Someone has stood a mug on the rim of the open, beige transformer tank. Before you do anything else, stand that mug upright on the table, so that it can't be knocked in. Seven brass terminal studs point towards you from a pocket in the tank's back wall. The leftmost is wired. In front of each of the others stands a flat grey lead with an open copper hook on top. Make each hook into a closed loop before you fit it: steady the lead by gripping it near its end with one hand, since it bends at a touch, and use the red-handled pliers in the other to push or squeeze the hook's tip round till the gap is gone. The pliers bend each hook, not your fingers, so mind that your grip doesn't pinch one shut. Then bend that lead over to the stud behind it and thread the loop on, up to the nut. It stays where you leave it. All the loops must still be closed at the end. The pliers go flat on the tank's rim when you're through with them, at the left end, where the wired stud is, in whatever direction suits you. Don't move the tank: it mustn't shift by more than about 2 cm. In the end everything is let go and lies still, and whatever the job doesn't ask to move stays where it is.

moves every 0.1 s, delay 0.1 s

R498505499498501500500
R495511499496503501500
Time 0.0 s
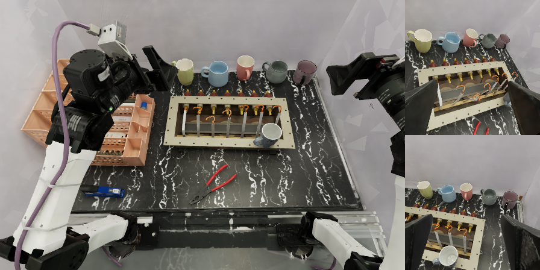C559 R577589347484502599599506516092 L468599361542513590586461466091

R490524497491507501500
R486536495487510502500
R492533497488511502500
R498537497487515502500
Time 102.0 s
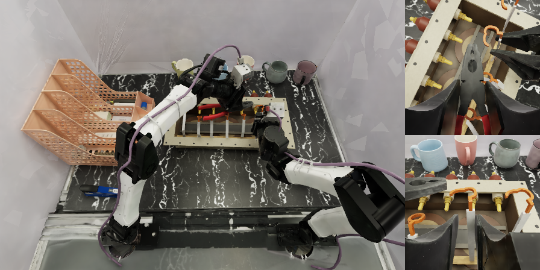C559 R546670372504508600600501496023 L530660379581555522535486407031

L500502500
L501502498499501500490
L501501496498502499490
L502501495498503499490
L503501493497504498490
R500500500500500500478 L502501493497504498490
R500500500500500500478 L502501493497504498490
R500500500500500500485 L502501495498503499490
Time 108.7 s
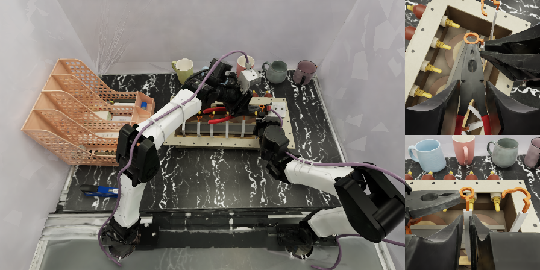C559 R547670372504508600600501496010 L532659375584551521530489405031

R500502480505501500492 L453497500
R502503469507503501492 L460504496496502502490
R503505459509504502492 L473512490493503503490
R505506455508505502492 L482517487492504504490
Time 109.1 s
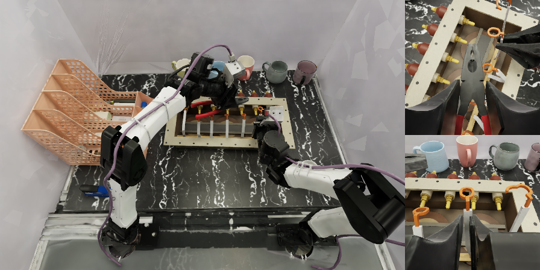C559 R545670367503502600600499497010 L523654378584548525532494405031

R508508466501506502492 L487518487491503504490
R511508477494508502492 L487518487491503504490
R513507491485508502492 L487518487490502504490
R513507500479509502492 L487518487490502504490
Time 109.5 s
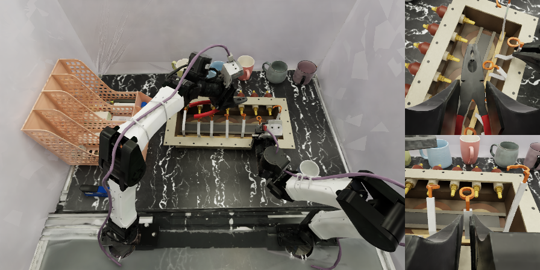C559 R544672359502504600600499498010 L523654378585548524530494405031

R512508507475509501492 L487517488491502504490
R512508510473508501492 L489513490492501504490
R512510509473507501492 L492509491494500503490
R512513506473506501492 L496505492495500502490
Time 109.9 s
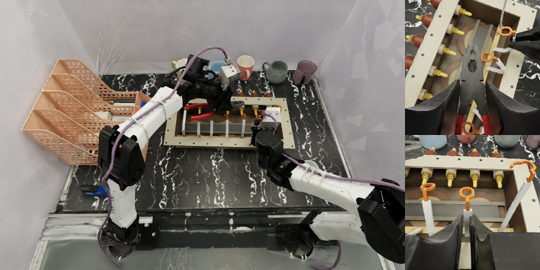C559 R544672363505528596600497495010 L520658376584551520529489405031

R511512503478506500492 L499502494497500501490
R511512501482505500492 L500501496
R510511497488505499514
R510510496493505499510
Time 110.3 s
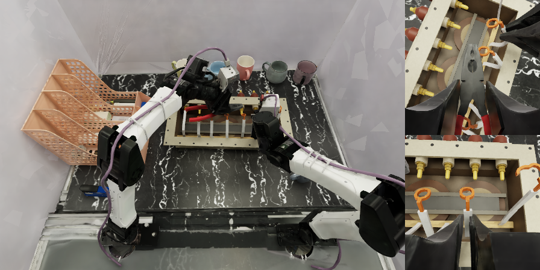C559 R544673365505545589600498495010 L519658375583553519529487405031

R510509495496505499509
R512509496497506498500
R513508496497506497500
R514508497498507497500
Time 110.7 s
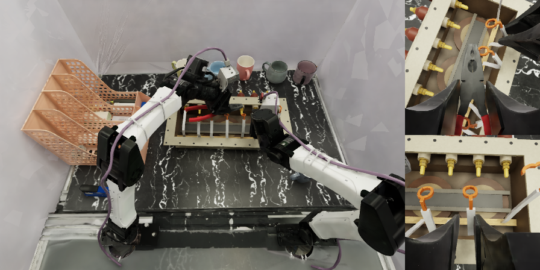C559 R543673364504547588600499496020 L519658375583553519529487405031

R513506495501506497500
R512503493504506497500 L501499502
R510501486511504497500 L501499502
R508498479517504498500 L501499502
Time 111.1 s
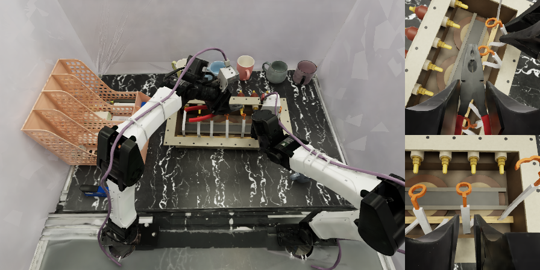C559 R545676362508545589600497492020 L519658375583553519529487405031

R505492476523501500500 L501499502
R504484479526499501500 L500499502
R509479487527497502500 L507499503
R512477492526494503500 L514500504501497500490
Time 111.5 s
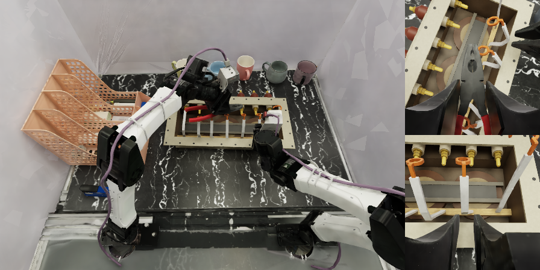C559 R546676354505528596600499495020 L519658375583553519530487405031

R521476502523495503500 L528500506502494499490
R528477510519495502500 L541500510503491499490
R526480514514496502500 L541502512503491499490
R524485517510495500500 L544505517504489500490
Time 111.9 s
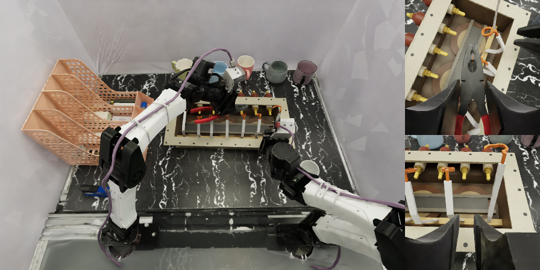C559 R555672357505514599600502495020 L528656372584550521531488406031

R518491516507493499500 L539512522503488501490
R517495516505494498500 L536517523502487502490
R509499510504494498500 L523517523501489502490
R501501511503494498504 L520515517502490502490
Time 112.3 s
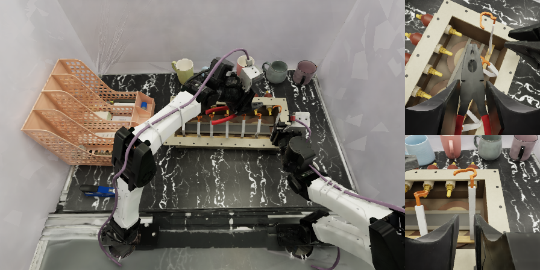C559 R562670362503510599600503497020 L539657374582550527538488408031

R498500512503494498500 L518511513503492502490
R500499515503496498500 L520508512504493502490
R500495512504497499500 L519508512504494501490
R498487512506497500500 L514510512503495501490
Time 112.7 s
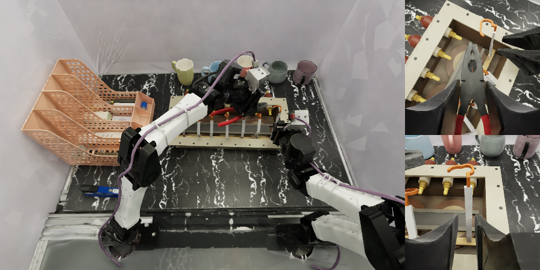C559 R563674365501513599600502499023 L543656373581550530540490409031

R497483512507497500500 L509513513502495502490
R498483514507498500500 L507513514502495502490
R498486514506499499500 L507513513502496502490
R499487511505499499500 L507513513502496502490
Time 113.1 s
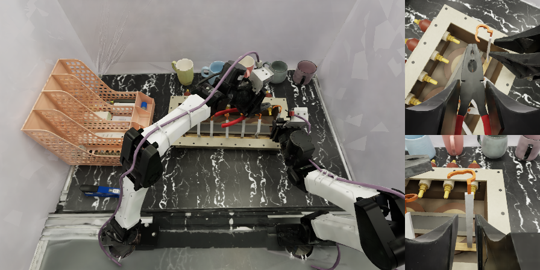C559 R562673368500512599600503500023 L544656373581550531541490409031

R499487510505499499500 L507512512502496502490
R500486509506499499500 L507512512502496502490
R500488508505499499500 L506511512502497502490
R500489506505499499500 L506512513502497502490
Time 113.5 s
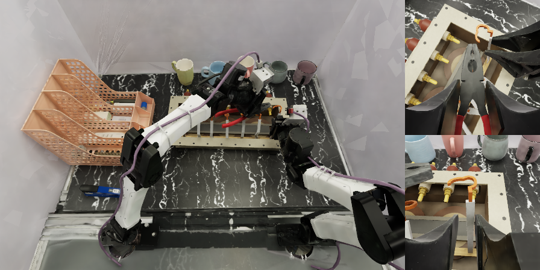C559 R562673370500512599600503500023 L544656372581550531541490409031

R500487505505499499500 L506512513502497502490
R500487504506499499500 L504512511502497502490
R500487504505499499500 L502510507501498501490
R500488504505499499500 L501502503
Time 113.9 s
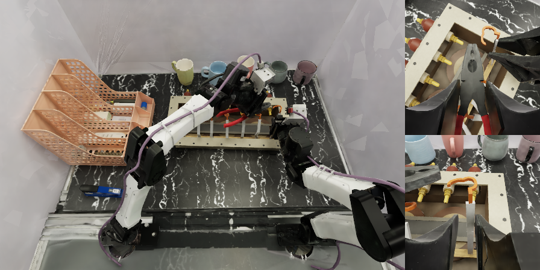C559 R562672370500511599600502500023 L545660375579552534544492410031

R500490503504499499500 L501496502
R500492502503499500500 L501496500
R500495501 L500497499
L499498498
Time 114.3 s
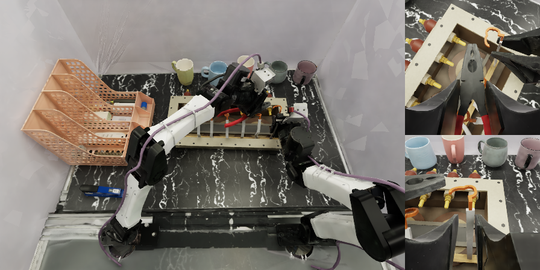C559 R562670371499508600600502501023 L546659376579550535544492410031

L499499498
L499500498
L499500498
L499500498
L499500498
L499500498
L499499498
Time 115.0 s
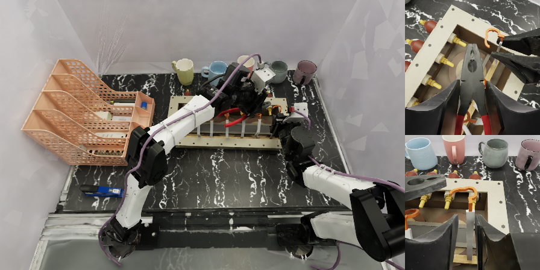C559 R562670371499508600600502501023 L546660376579551535544492411031

L499498498
L499497498
L499497498
L499497499
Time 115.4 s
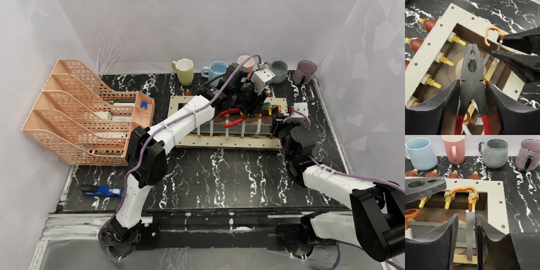C559 R562670371499508600600502501023 L546661376579551534544492411031

L500495499
L500495499
L500495499
L500495499
L501496497
L502496495500501500490
L503496494
L504497492500502500490
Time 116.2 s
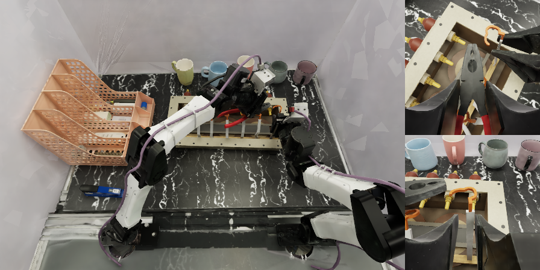C559 R562670371499508600600502501023 L546661375579551534544492410031

R500501500500500500478 L503497493
R500501500500500500478 L501497495
R500500500500500500485 L500497497
R499500500500500500492 L499497498
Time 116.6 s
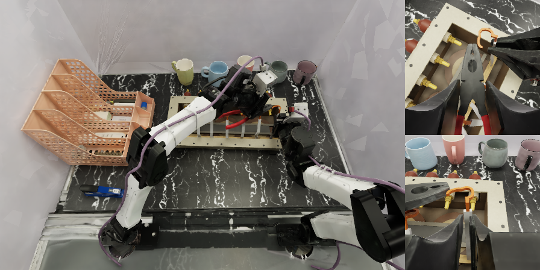C559 R562670371499508600600502501010 L547661374579551533543492410031

R500500500500500500492 L499497498
R499500500500500500492 L499497498
L499497498
L499497498
L499498499
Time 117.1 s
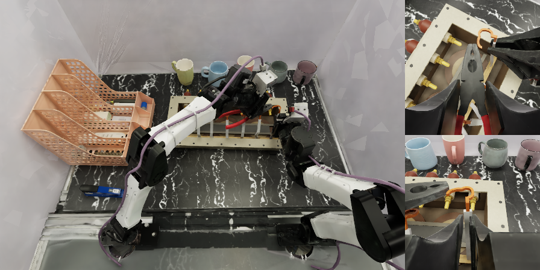C559 R562670371499508600600502501010 L547660374580551533543492410031

hold
L500502500
L500502500
hold
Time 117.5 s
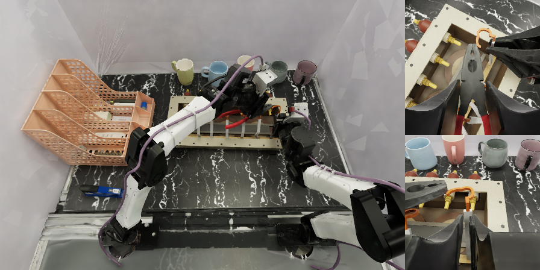C559 R562670371499508600600502501010 L547660374579551533542492410031

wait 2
L501501500
L502501500
L503501498501500501490
L504502497
L505501497
L505501496500501500490
L506501495
L507500493
L509500493501501500490
L511500492502500501490
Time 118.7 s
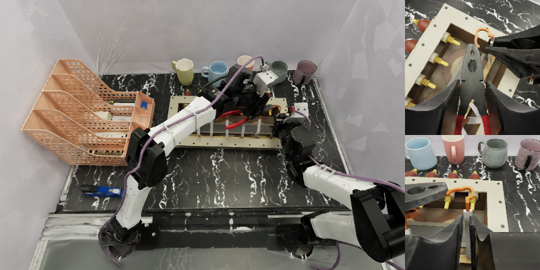C559 R562670371499508600600502501010 L547660373579551533543492410031

L512499492503500501490
L513499491504499501490
L514498491504499501490
L515497491505499501490
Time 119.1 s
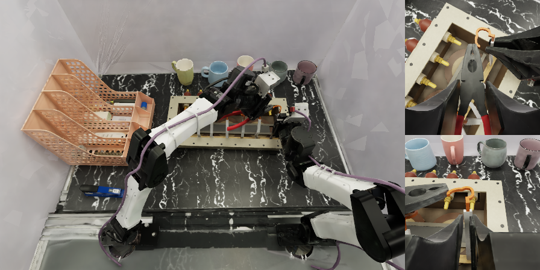C559 R563670371500508600600503500010 L548660373577552537546496411031

L516497491505499500490
L517496491505499500490
L515496492504500499490
L514495493504501499490
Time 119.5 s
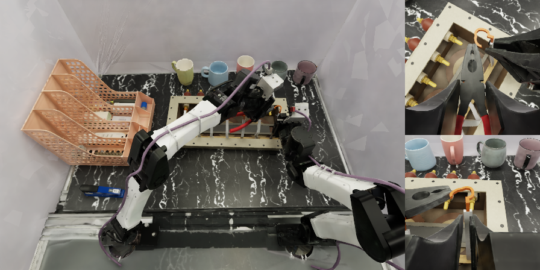C559 R563670371500508600600503500010 L549660372574553540548499412031

L513495494503502498490
L512495495503502498490
L512495495502502497490
L512495495502502497490
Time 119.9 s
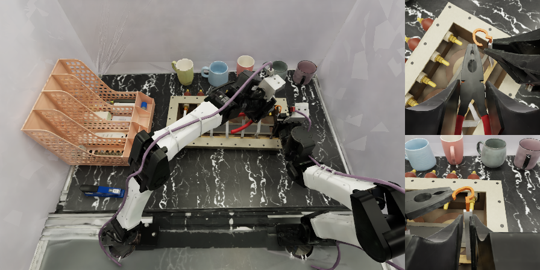C559 R563670371500508600600503500010 L550660371574553541548500412031

L511495495502502497490
L510495497502502497490
L508495499502502497490
L504496503
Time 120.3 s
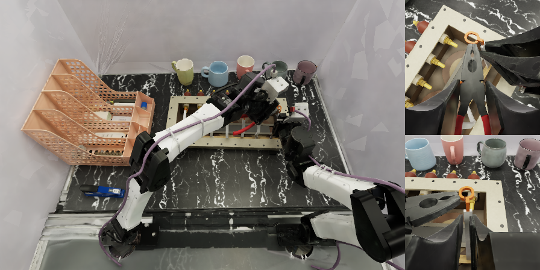C559 R563670371500508600600502500010 L552660368575553539546501411031

L500497506
L500497507
L497495505
L493493503
L482488500
L471483496
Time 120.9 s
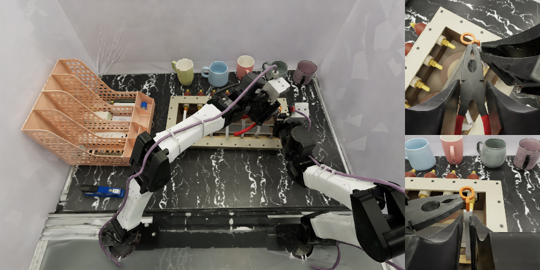C559 R563670371499508600600501501010 L552660368577551538545500411031

R499500496502500500492 L458477496
R501501493 L449473498501497501490
R501501490503502501492 L444476505501495502490
R502502483505503502492 L440487509500492504490
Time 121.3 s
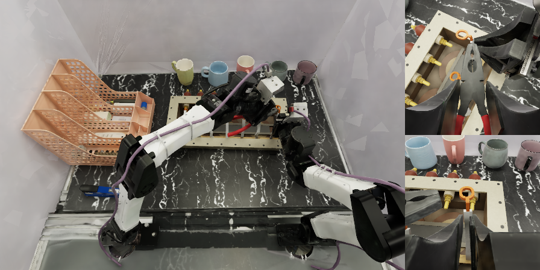C559 R562670371498508600600500502010 L544650365580546538543499410031

R502502476507503502492 L439500508498491505490
R503503471507504503492 L438510506496490506490
R503504476505504503492 L450514505496492507490
R503506475505504504492 L450512505496491506490
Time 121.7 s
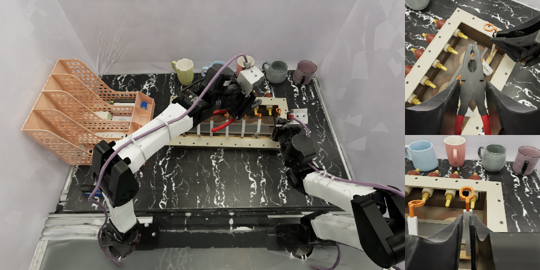C559 R562670365499501600600498501010 L529645367578544544549499413031

R504507474505504504492 L449510504497490505490
R504507469506505504492 L442513502496488505490
R504507474505504504492 L448512503496489505490
R505507479502505504492 L449509505496488504490
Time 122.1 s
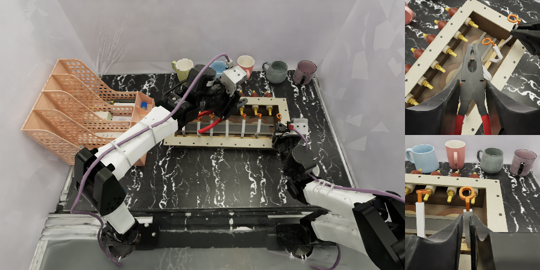C559 R561670359500496600600497500010 L517643367575544549555500417031

R506506483499505504492 L448510505496488504490
R506506483498506504492 L444515504494487504490
R506506489491506503492 L446517504493488505490
R506506496486507503492 L452517503494489504490
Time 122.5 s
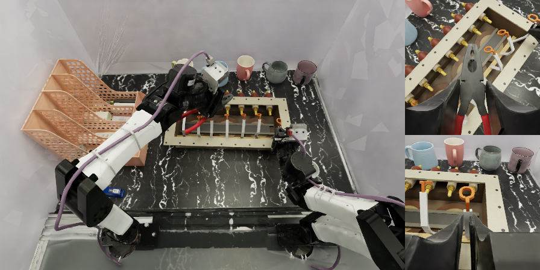C559 R561672356502500600600496498010 L504640368571541557562500422031

R506505503480508503492 L467520501493492505490
R506505509476509503492 L478525498492494505490
R507506510474510504492 L485525499492496506490
R508508509474509504492 L486526500491496506490
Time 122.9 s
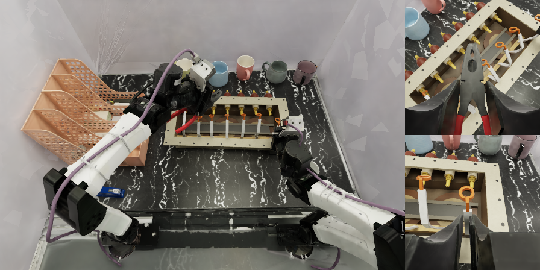C559 R560672359505519598600493496010 L501639368571540558564500423031

R507509509474508504492 L486525500492496506490
R507511508474507504492 L486525500492495506490
R507513506474507503492 L486525500492495506490
R507514504474506503492 L488523500492496505490
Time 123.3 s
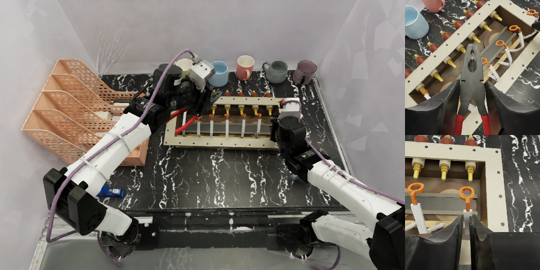C559 R560672364509545589600492494010 L499642368569544558565499424031

R507515500479506503492 L491517500494497504490
R507514497483505503492 L495510501497498503490
R507513493489505503516 L499506501
R506512491492505502516 L501504501
